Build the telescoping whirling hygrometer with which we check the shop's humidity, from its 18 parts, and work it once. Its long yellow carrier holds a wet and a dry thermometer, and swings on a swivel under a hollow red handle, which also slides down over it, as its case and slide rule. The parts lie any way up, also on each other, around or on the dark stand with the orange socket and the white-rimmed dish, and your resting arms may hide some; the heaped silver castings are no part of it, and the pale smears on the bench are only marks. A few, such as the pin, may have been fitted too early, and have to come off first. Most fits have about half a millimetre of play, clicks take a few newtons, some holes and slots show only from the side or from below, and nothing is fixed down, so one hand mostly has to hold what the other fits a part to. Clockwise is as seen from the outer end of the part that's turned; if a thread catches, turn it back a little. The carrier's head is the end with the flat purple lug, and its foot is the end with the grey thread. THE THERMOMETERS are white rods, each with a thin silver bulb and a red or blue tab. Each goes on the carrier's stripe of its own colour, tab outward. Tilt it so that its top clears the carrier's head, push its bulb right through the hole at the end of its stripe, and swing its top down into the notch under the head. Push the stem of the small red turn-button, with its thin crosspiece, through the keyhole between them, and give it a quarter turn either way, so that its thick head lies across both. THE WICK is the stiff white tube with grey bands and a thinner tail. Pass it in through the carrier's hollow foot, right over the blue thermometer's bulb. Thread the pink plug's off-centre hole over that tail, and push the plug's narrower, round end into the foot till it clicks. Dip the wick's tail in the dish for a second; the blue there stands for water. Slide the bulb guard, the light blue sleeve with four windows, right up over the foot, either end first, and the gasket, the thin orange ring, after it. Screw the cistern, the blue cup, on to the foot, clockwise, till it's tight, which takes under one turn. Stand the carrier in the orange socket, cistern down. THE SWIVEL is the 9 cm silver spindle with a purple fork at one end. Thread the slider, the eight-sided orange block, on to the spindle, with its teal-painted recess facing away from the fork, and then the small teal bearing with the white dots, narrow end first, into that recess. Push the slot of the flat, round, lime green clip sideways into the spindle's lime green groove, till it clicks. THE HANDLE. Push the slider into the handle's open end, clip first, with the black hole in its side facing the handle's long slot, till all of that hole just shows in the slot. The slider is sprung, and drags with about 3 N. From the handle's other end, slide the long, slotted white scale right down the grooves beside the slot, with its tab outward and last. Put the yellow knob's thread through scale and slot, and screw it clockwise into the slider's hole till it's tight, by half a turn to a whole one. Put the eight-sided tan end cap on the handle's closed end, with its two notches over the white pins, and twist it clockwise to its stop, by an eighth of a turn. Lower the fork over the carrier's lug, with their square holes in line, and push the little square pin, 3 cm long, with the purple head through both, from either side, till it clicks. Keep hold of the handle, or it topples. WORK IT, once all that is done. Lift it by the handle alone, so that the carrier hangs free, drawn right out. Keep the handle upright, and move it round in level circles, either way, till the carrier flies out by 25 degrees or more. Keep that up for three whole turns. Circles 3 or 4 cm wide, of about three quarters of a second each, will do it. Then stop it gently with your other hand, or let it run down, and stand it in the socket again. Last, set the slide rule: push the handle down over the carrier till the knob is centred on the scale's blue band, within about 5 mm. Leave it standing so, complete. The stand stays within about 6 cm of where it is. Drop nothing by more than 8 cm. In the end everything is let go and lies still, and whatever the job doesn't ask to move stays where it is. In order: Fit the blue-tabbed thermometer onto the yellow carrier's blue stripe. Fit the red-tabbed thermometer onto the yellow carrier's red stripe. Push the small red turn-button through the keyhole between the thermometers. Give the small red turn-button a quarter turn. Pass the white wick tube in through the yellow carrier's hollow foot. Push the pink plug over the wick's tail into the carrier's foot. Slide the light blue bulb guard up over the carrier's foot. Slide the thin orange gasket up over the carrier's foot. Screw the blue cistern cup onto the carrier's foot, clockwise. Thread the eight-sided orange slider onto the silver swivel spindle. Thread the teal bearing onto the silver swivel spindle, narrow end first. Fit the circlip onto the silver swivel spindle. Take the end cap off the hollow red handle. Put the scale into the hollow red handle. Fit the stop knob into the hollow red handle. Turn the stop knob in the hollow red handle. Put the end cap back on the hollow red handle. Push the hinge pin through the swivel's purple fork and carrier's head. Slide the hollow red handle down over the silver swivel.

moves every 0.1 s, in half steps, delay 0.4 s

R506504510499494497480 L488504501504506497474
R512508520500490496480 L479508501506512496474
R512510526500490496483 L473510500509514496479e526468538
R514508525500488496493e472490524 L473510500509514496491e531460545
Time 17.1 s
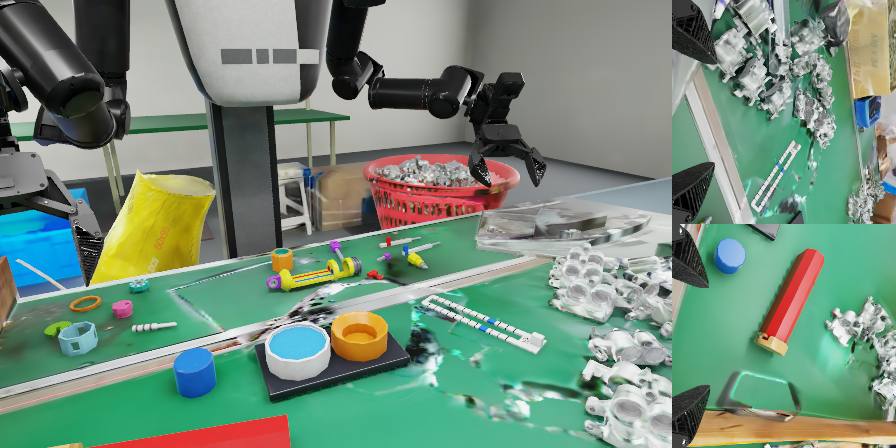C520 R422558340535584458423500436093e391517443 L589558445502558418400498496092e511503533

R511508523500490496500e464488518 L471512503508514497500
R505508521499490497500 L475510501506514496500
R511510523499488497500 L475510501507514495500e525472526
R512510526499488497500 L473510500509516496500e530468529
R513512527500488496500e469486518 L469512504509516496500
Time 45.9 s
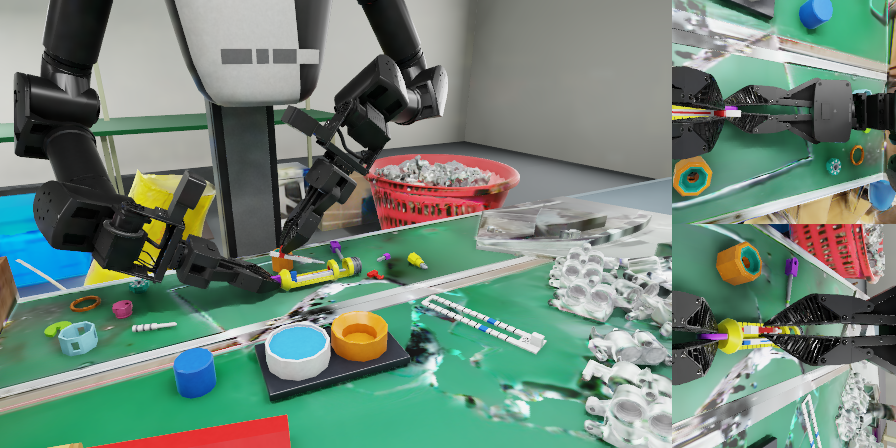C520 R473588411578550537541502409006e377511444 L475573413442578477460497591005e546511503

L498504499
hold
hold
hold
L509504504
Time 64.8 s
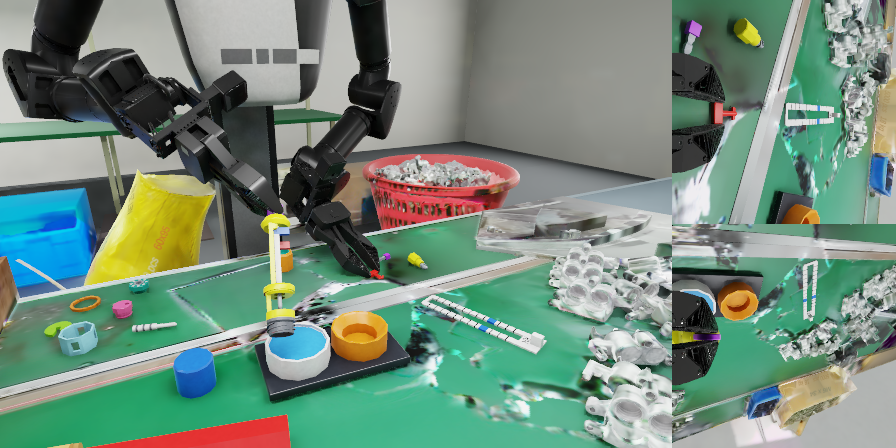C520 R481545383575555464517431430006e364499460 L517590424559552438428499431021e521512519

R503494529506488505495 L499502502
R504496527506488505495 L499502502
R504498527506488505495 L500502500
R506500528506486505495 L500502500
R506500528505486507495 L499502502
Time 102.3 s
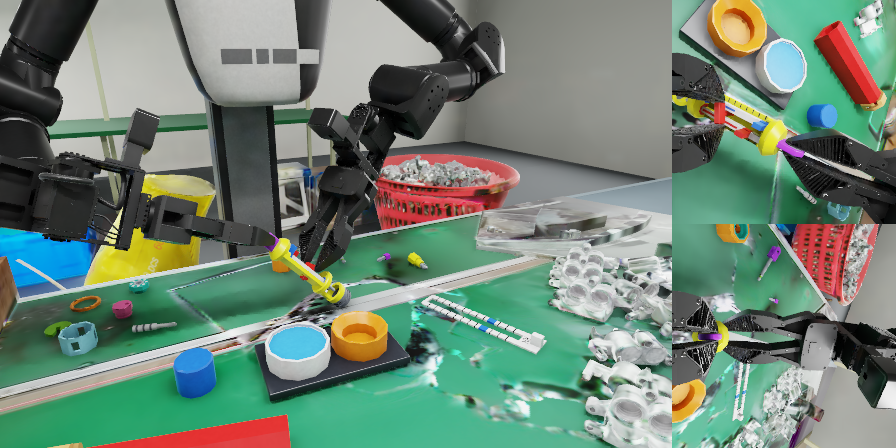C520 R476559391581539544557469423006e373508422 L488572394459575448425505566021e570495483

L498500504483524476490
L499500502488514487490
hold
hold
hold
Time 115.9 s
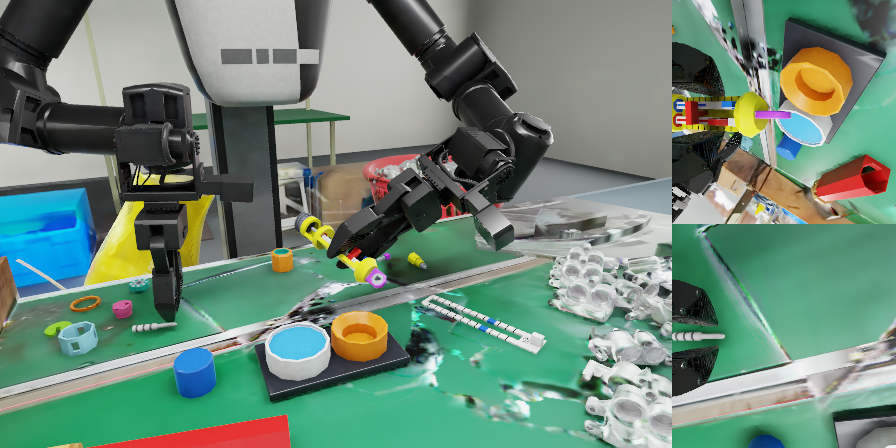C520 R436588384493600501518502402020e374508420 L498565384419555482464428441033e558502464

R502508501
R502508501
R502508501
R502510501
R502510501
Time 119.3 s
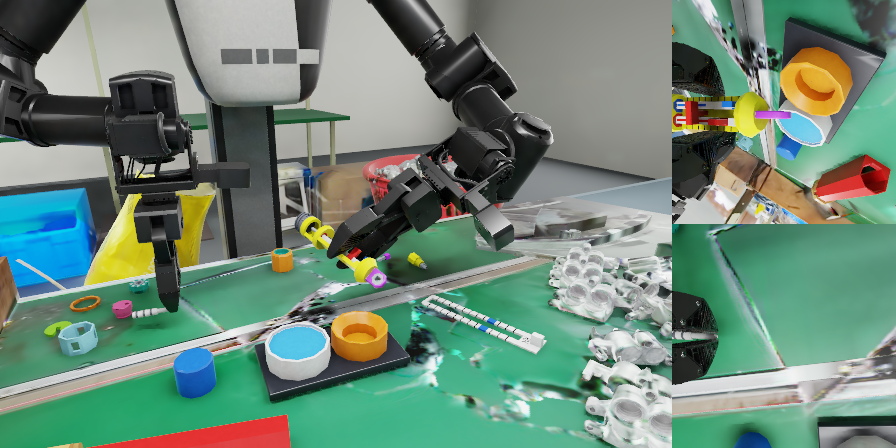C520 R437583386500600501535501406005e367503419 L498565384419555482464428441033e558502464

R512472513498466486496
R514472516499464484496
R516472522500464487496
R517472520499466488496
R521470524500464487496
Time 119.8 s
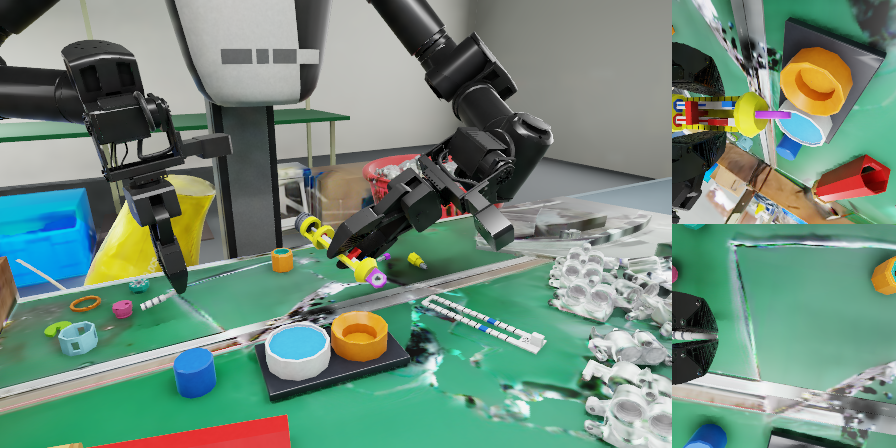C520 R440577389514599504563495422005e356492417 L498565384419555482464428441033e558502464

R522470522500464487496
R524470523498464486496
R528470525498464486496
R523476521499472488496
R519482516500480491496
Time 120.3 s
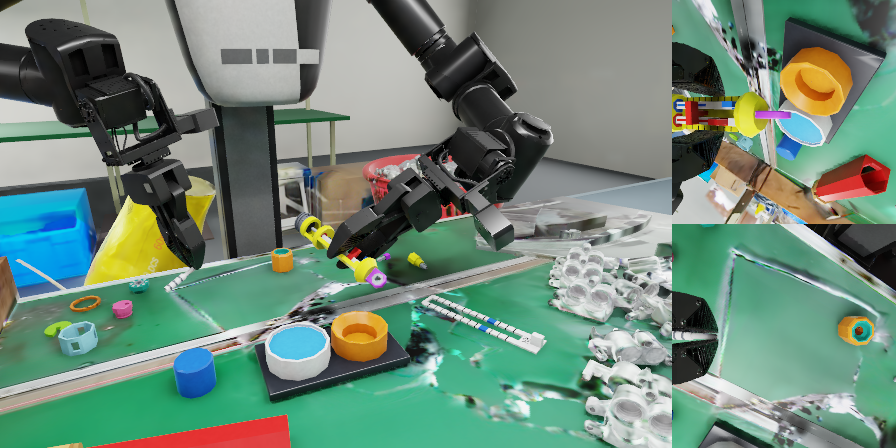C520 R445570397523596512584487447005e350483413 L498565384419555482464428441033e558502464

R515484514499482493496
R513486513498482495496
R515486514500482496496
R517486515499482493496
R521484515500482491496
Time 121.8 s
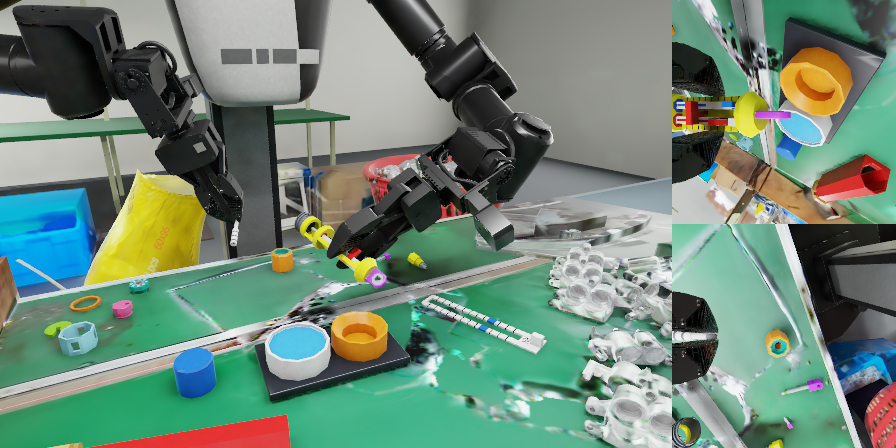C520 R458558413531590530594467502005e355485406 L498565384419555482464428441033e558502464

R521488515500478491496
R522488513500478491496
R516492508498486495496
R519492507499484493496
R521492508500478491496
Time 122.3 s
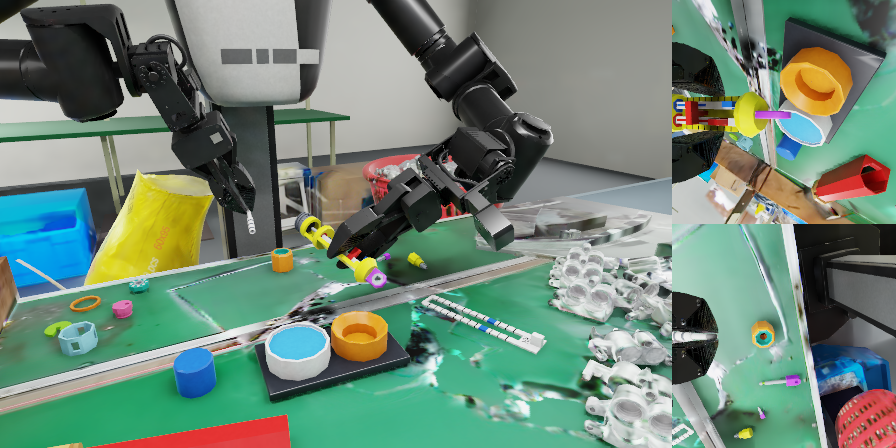C520 R463555418531588536590461518005e360489404 L498565384419555482464428441033e558502464

R522492505498480490496
R514494503498486495496
R514496503498484495496
R518496500497482492496
R519496498497482492496
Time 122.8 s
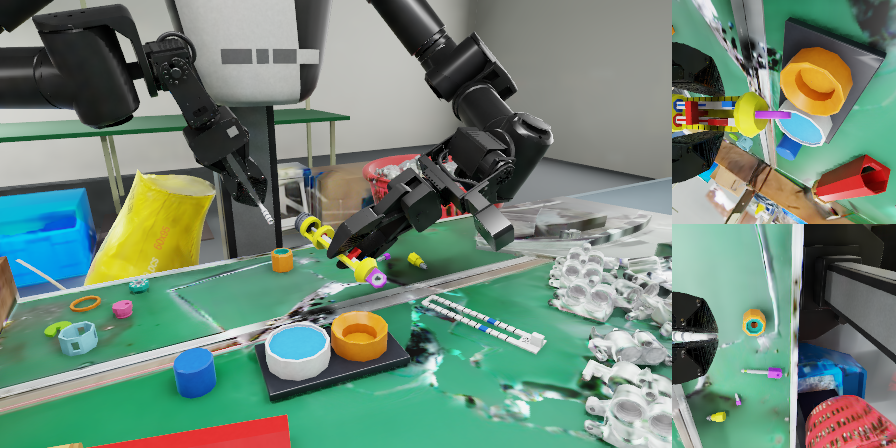C520 R467553420530586541583455534005e366493400 L498565384419555482464428441033e558502464

R514496498499484493496
R513498496500490496496
R513500493
R510500494
R508500493499498497496
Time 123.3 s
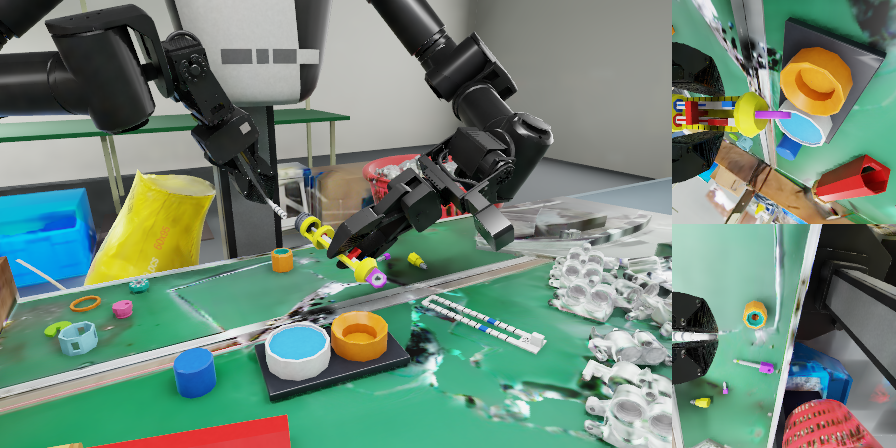C520 R470552421529585545574451546005e372495397 L498565384419555482464428441033e558502464

R510502494499496497496
R510502494
R510500494500498500496
R507500495500496500496
R510500494
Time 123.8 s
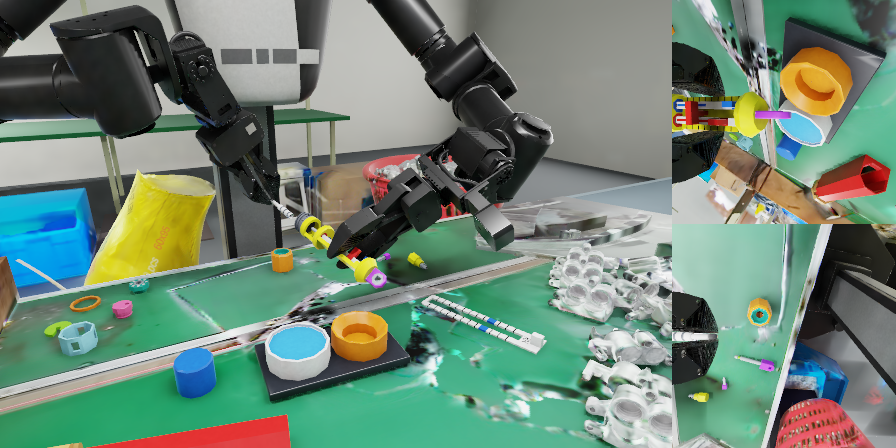C520 R472552420529584545572450548005e375496395 L498565384419555482464428441033e558502464

R510500494499498497496
R509500496
R510502494499498497496
R510500494
R506500496
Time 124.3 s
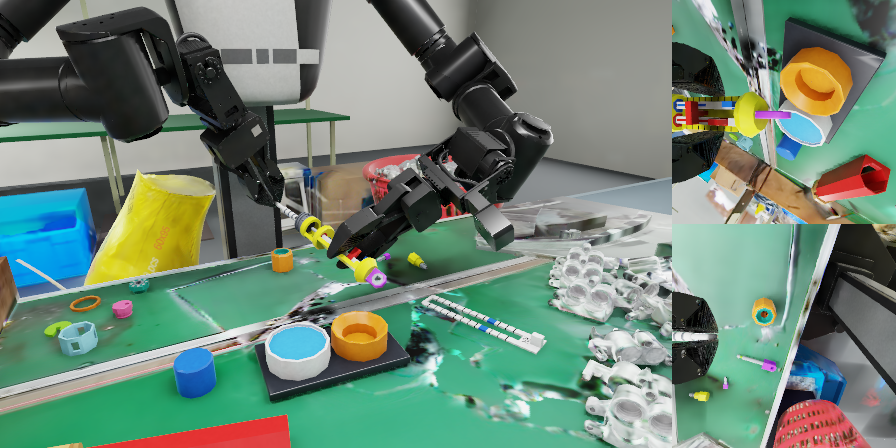C520 R474553418528584546570449550005e378497394 L498565384419555482464428441033e558502464

hold
hold
hold
R504500496
R505500494
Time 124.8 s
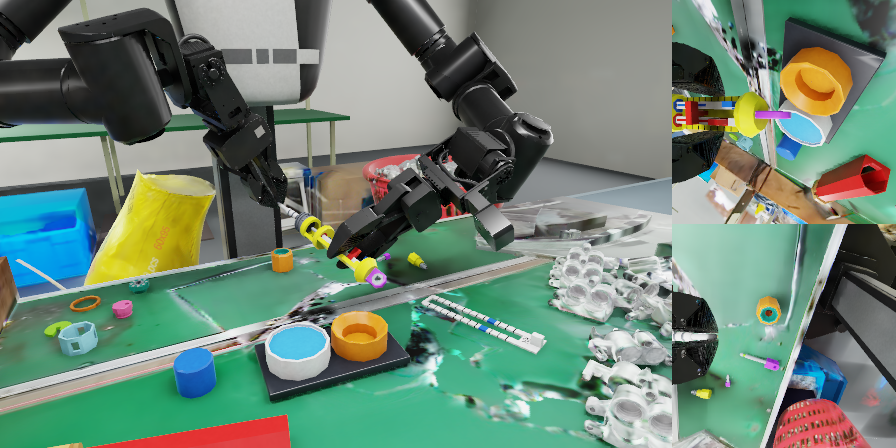C520 R475553417528584546570449551005e380497393 L498565384419555482464428441033e558502464

R508500493502502501496
R507500495
R506502492502504501496
R505502494
R504500496
R506500496
R507500495
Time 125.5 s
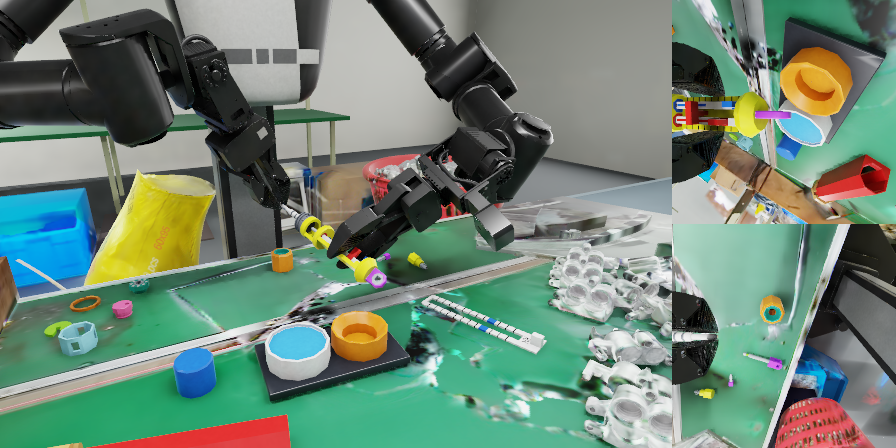C520 R476553416528584547570449549005e381497393 L498565384419555482464428441033e558502464

R507500495
R507500495
R507502495
R507502495
R508502493500502500496
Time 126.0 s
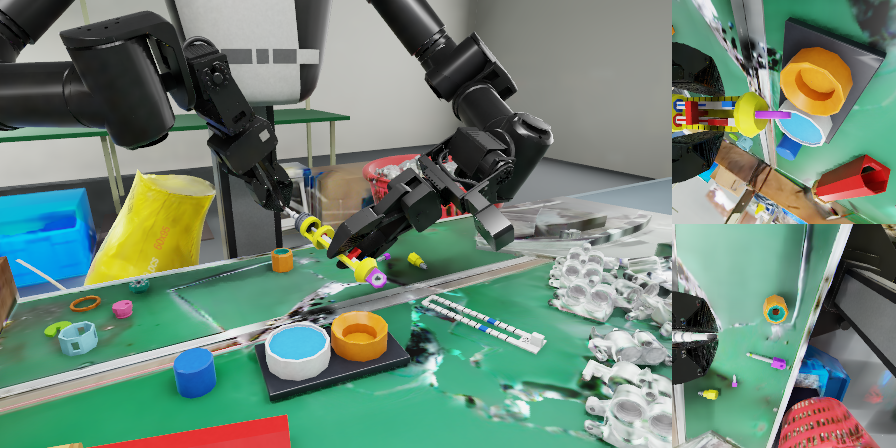C520 R478554414529584546571449549005e382498392 L498565384419555482464428441033e558502464

R504500496
R504502496
R505502494
R506502492
R508502493
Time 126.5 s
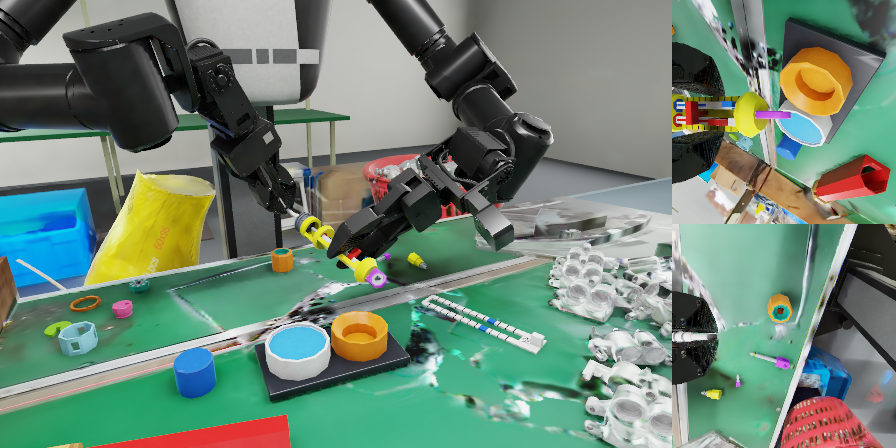C520 R479554413529584547571449548005e384498392 L498565384419555482464428441033e558502464

R508502493
R507502495
R504502496
R504502496
R505502494
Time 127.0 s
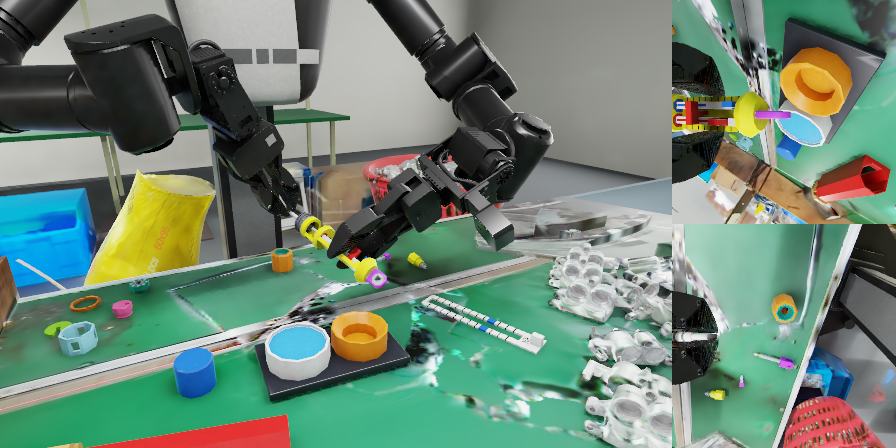C520 R480555412529584546571449548005e385498391 L498565384419555482464428441033e558502464

R508502493
R508502493
R507500495
R504500496
R505502494
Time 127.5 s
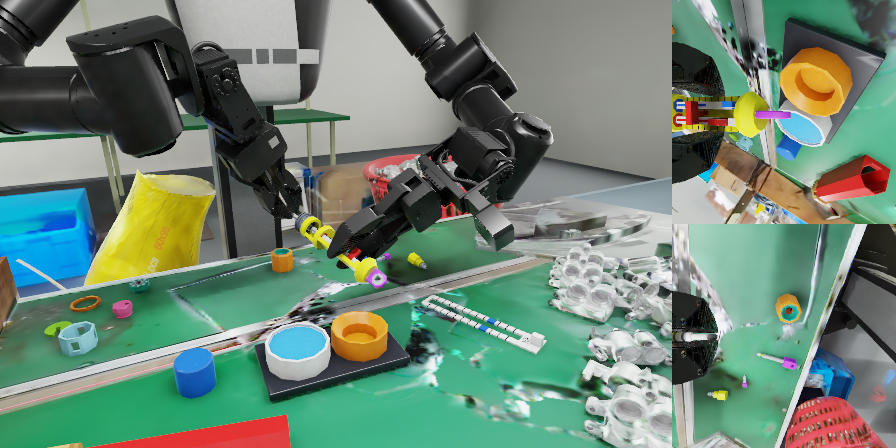C520 R482556410529584546571449548005e387498391 L498565384419555482464428441033e558502464

R505502494
R507502495
R507500495
R507500495
R505502494
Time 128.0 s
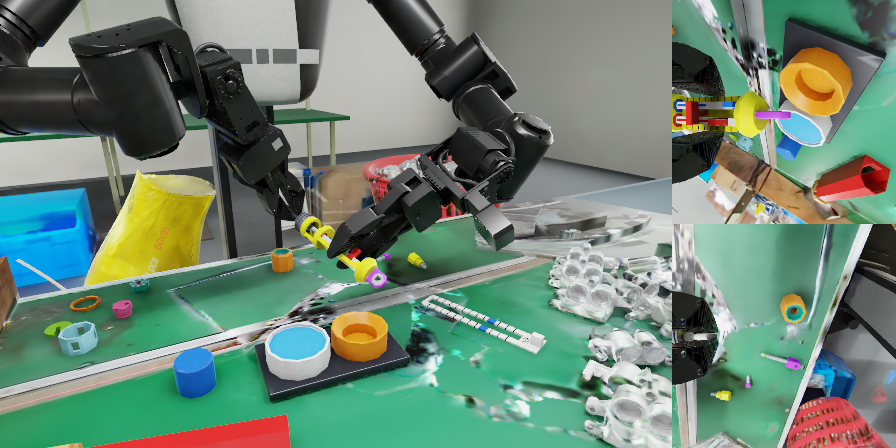C520 R483556409529584546571449548005e389499390 L498565384419555482464428441033e558502464

R505502494
R508502493
R507500495
R504500497
hold
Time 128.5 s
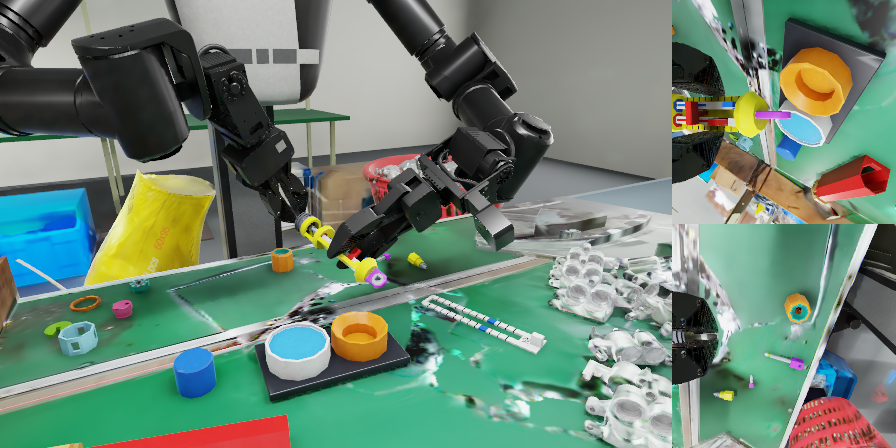C520 R484557408529584546571449548005e390499390 L498565384419555482464428441033e558502464

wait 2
R503498499500500500514
R503498499500500500507
R499498502500500500505
R494500504
R485496512
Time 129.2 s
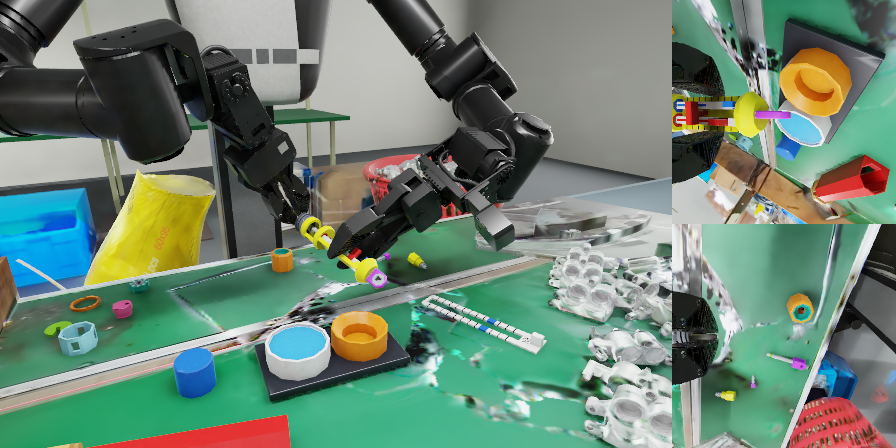C520 R485557407529584546571449548006e391499389 L498565384419555482464428441033e558502464

R480494517
R478494522
R479494519500502500500
R476500512497506496500 L488502496501502498490
R471504508496510496500 L479502492504502496490
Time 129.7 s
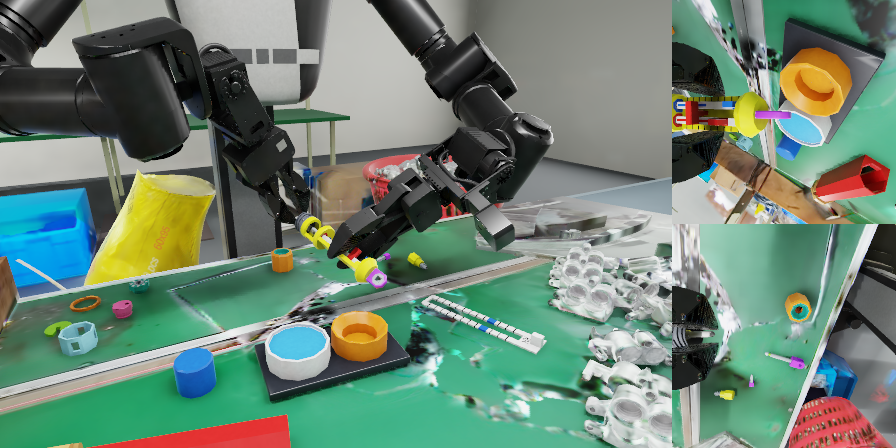C520 R483556409529584546571449548012e388499390 L498565384419555482464428441033e558502464

R468506511496512496500 L474500489505504494490
R470506512496512494500 L474498489504504496490
R472506511496510496500 L478500491504502496490
R472508506495510497511 L479502492505502494490
R471508503496512496511 L478500491505502494490
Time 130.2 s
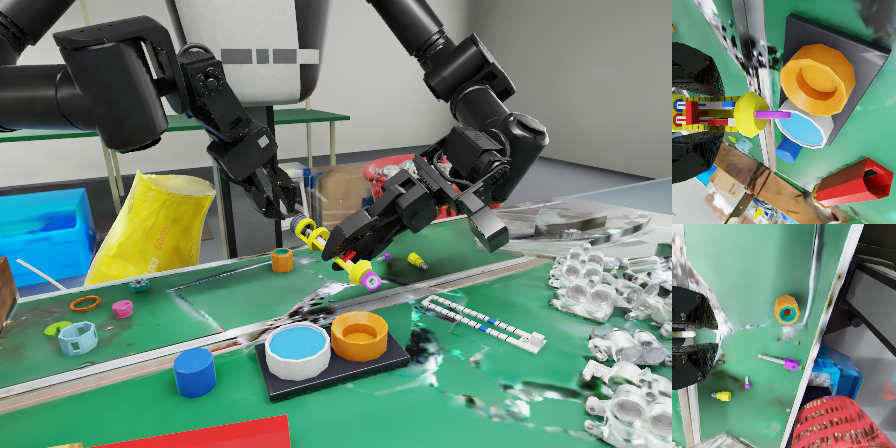C520 R478556412535584542573448545012e379498395 L494565383420558484462430440033e557502463

R468510502495514497508 L473498491505504494490
R467510503495514497500 L473500491505504494490
R472508506497512496500 L478500491504502496490
R471510503497512501510 L478500491504502496490
R471512499496512503510 L478500491505504494490
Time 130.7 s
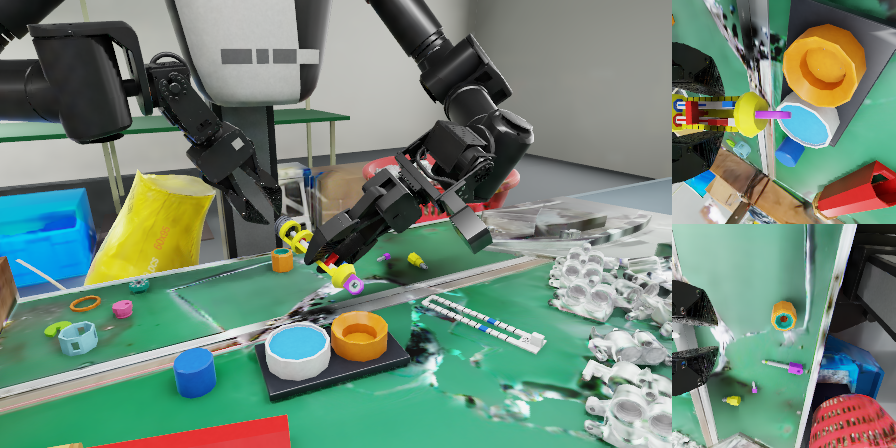C520 R471558412543584533575446539022e366494403 L489566381422562489457435437033e554503460

R470514498496512503508 L474498489505504494490
R470514496496514504500 L474500489506502492490
R473512500497512505500 L479500494505502494490
R475512501498512504500 L477498493505504494490
R474514494497512505500 L478500491508504493490
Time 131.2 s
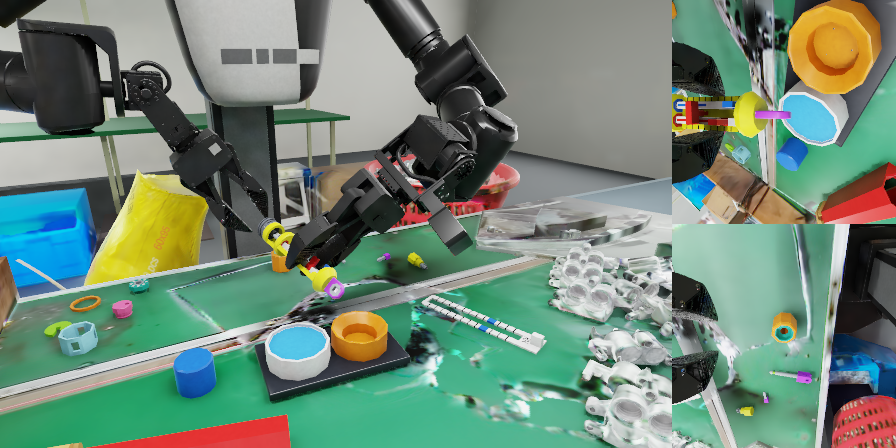C520 R465561412547585525579447532031e356489409 L482566379425566494453441435033e551503456

R471514495498512508500 L474500489507502495490
R472514493498514508500 L476502490506502492490
R475512496497512505500 L481504493506502492490
R475512496499510506511 L479500492505504494490
R474512494500512509511 L479502492508504493490
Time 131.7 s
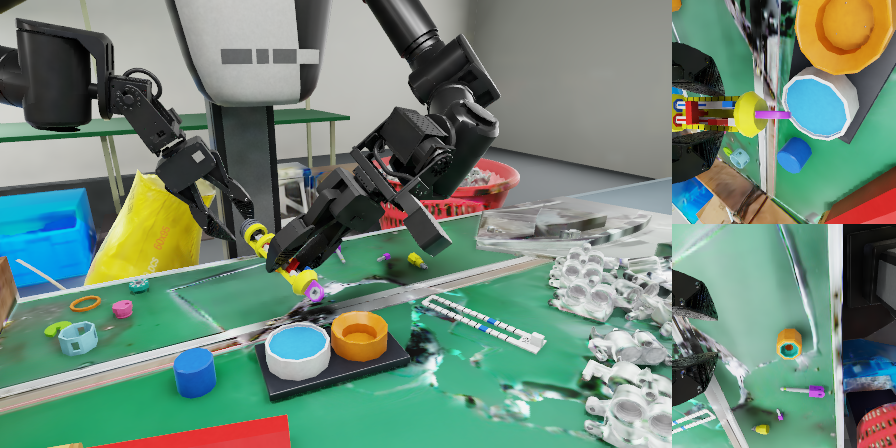C520 R459564410546587517584451523032e351483412 L476566377429570500448447433033e547503451

R473514491498514508509 L476502490508502493490
R474514494498512508500 L476502490506502492490e488484470
R477512497498510508500 L481502493506502492490e494482472
R479510494498510508500 L493502496503502495490
R474510494501512507500
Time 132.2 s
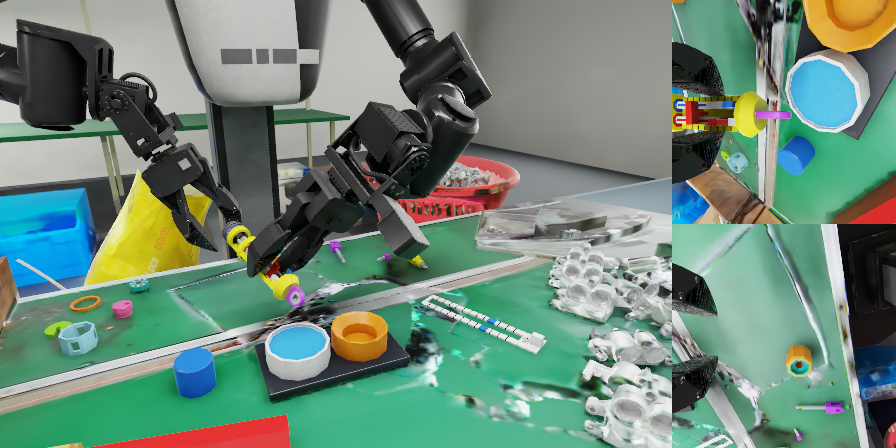C520 R453568407542590510589457513042e348480415 L470566376433574506443455431033e542502446

R473512491500514509500 L504504500
R473512491500514509500 L505502498
R480510495501510507500 L505502498
R477510493501510507500
R475510492501512507500 Le507492495
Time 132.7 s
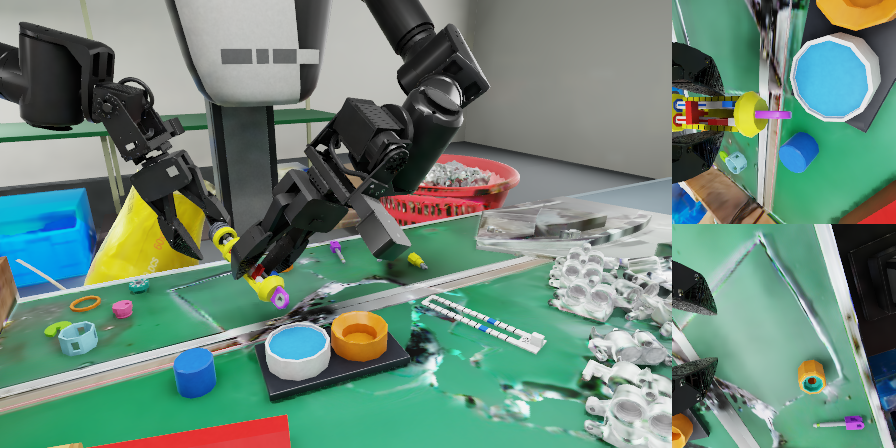C520 R447571404536593504593464502043e346477416 L467566375435575509441458431033e541500442

R472512493502514510500 Le508492493
R472510493503514508500 L504502500
R480508495502510505500
R476508495503510508500
R472508493504514509500
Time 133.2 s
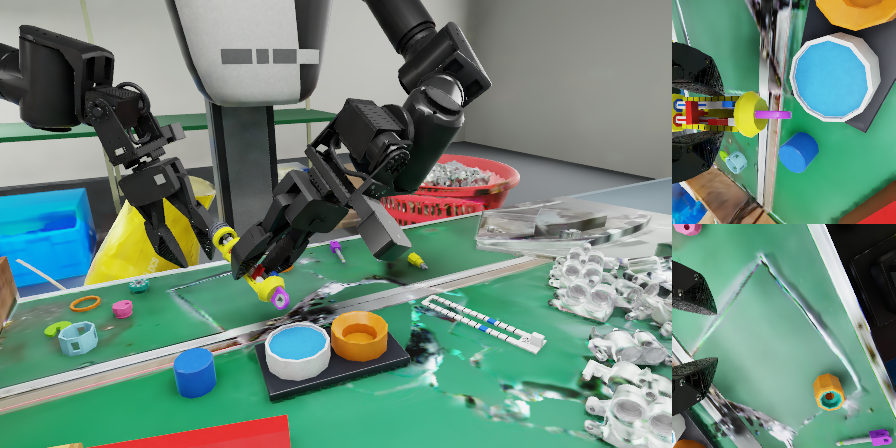C520 R442574402531595501595469493043e345476418 L467566375435576509441458431033e541500442

R472508493503514508500
R471510492503512508500
R474508494504510506500
R473508491504512506500
R471508492504512509500
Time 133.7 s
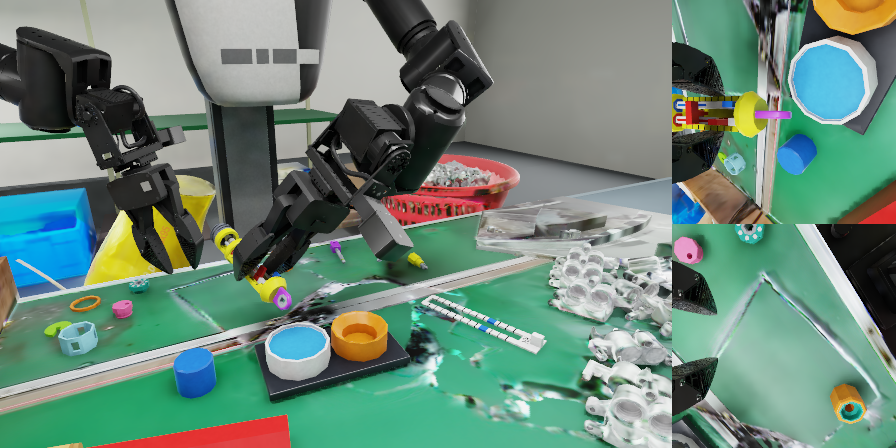C520 R435576399524597499595477480043e344475419 L468567375435576509441458431033e542499441

R470508494504512509500
R471506492505514507500
R471506495505512507500
R472504493505510507500
R473504495506510505500
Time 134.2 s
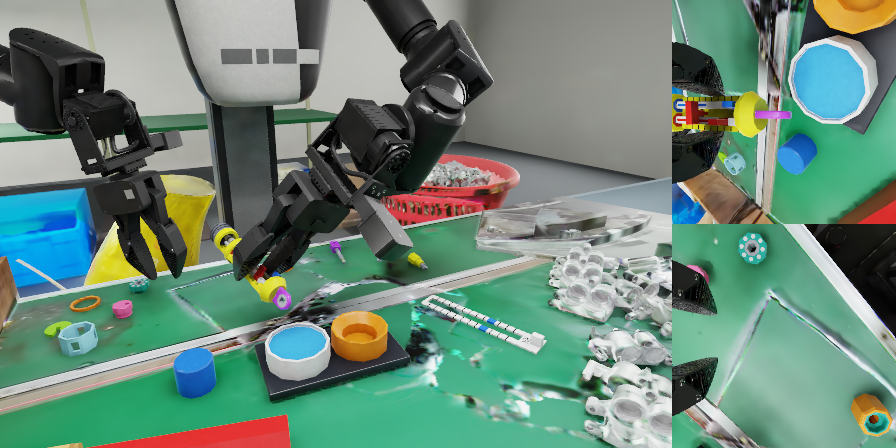C520 R429578397518598500593483468043e343474419 L468567375435576509441458431033e542499441

R474504494504510504500
R476504495504510504500e497498505
R478504495504508504500e499500506
R481504497504508504500
R486502497503506504500
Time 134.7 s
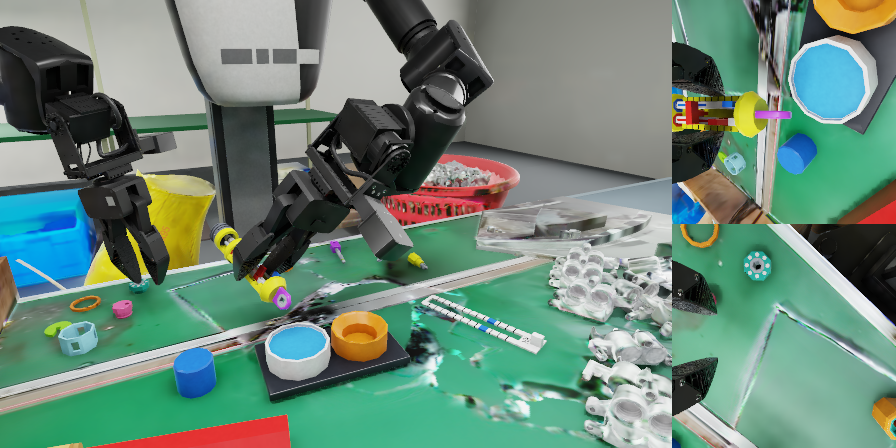C520 R423579395514599504590489458043e342472419 L468566375435576509441458431033e542499441

R487500498503506504500
R487500500505506503500
R487502500505504503500
R486502497503504504500
R487500498
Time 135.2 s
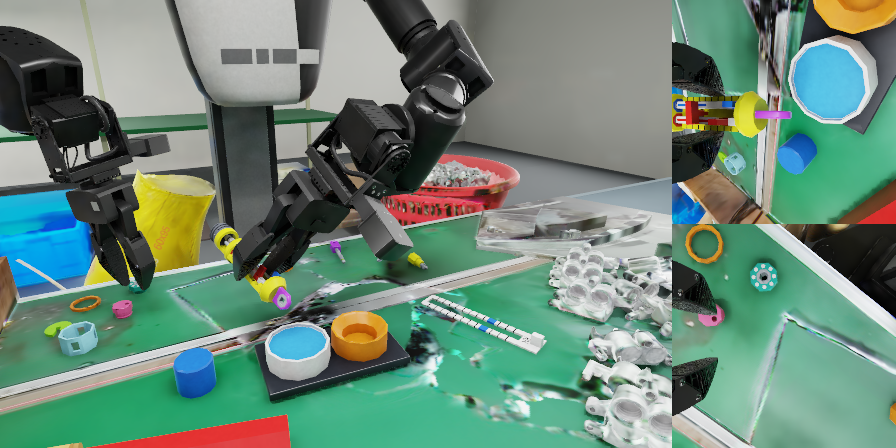C520 R419580394511599506587494452043e342471419 L468566375435576509441458431033e542499441

R489500499502504501500
R489500499504504502500
R489500499
R490500497504504502500
R489500499
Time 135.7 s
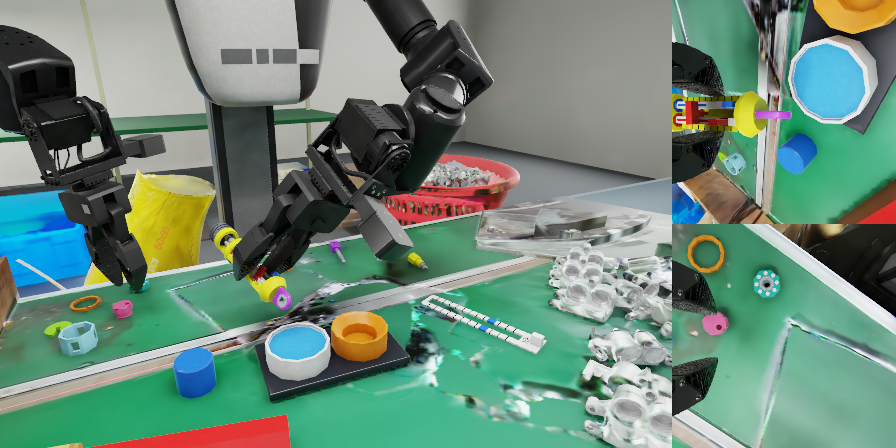C520 R416580394510599508585496448043e342470419 L468566375435576509441458431033e542499441

R487500498503504504500
R489500499
R492502498502504501500
R491502500
R491500500504502502500
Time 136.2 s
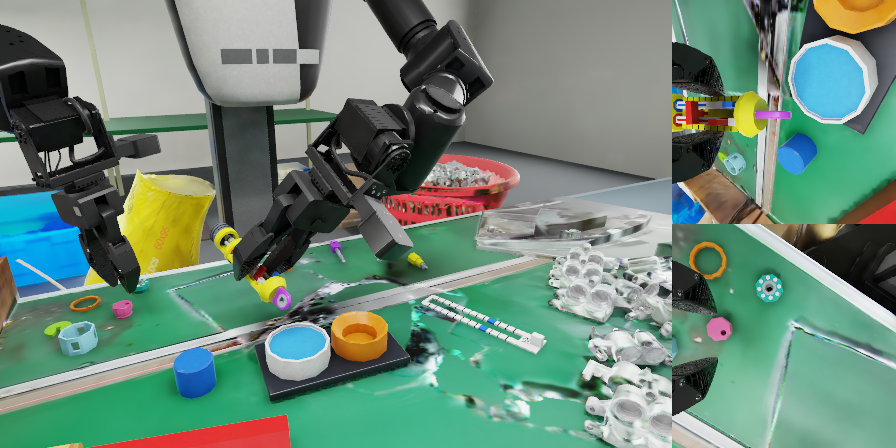C520 R413580394508599510584499445043e341469419 L468566375435576509441458431033e542499441

R493500501
R498500499
hold
hold
R499506502500494500500
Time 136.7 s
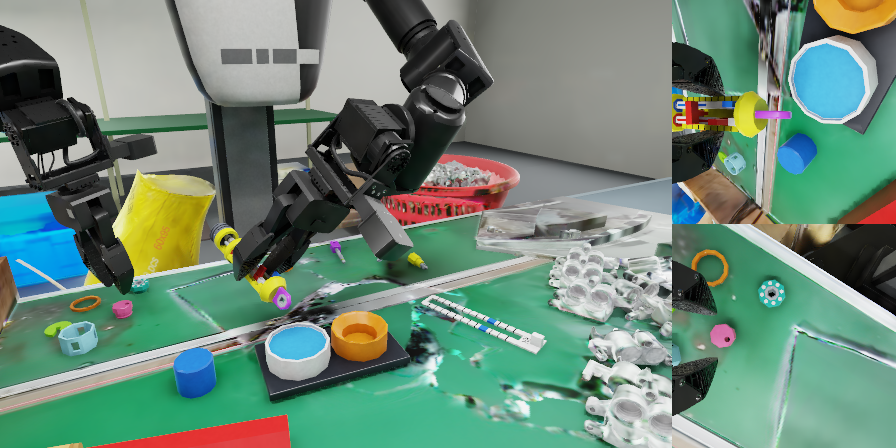C520 R412580393508599512582501443043e341469418 L468566375435576509441458431033e542499441

R499512502500488500500
R498516499499488502500
R500514500499488502500
R504512502500492500500
R502510501
R500510500500498500500
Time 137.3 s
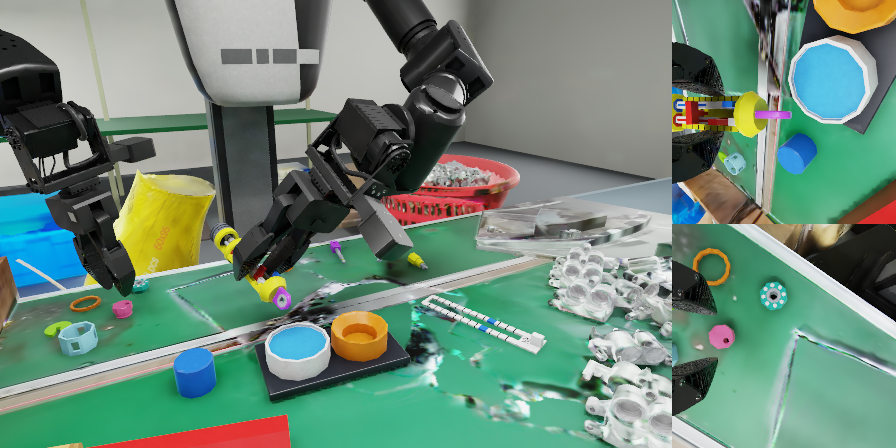C520 R411582393506599512586501449043e342470418 L468566375435576509441458431033e542499441

R500510500502496501500
R502510501
R502510501500498500500
R501506503
R500506500
